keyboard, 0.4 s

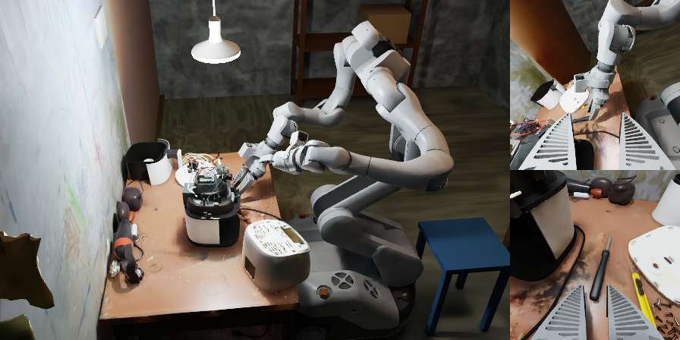R -83 1230 1643, -59 77 -23, -37 0 93, 38. L 65 1004 1505, -35 58 73, 90 42 9, 83. Camera 1269, 0 56 83, 100 0 0

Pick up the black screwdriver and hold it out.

R> a12 f16 s4 x2 L> z2
